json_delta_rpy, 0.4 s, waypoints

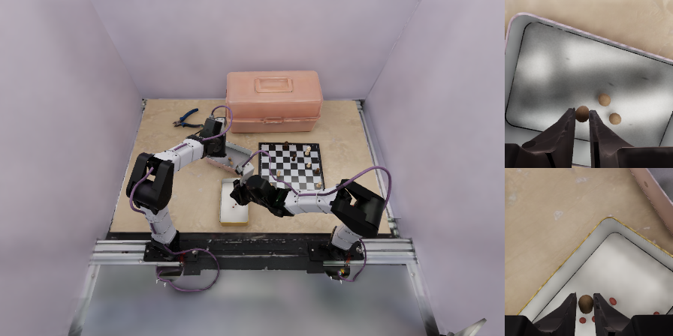R 206 76 83, 51 71 -49, 67 -68 -29, 14. L 405 134 59, 56 -19 -81, -13 -98 13, 13. Camera -161 12 962, 48 -1 -88, -1 -100 1

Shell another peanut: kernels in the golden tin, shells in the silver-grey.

{"right": {"position": {"x": -1.6, "y": 7.7, "z": -5.7}, "rotation": {"roll": -5.5, "pitch": -11.6, "yaw": 11.7}, "grip": 0.13}, "left": {"position": {"x": 9.1, "y": -6.4, "z": -8.8}, "rotation": {"roll": -2.0, "pitch": -2.3, "yaw": -2.0}, "grip": 0.11}}
